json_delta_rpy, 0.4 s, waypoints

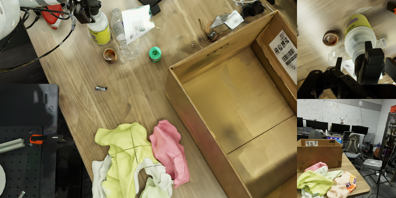R 328 516 193, 21 -2 -98, 5 100 -1, 69. Camera 494 0 1089, 0 25 -97, 100 -1 0

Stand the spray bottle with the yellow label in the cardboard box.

{"arm": {"position": {"x": -1.0, "y": -1.1, "z": -1.3}, "rotation": {"roll": 0.7, "pitch": 0.4, "yaw": 0.1}, "grip": 0.83}}
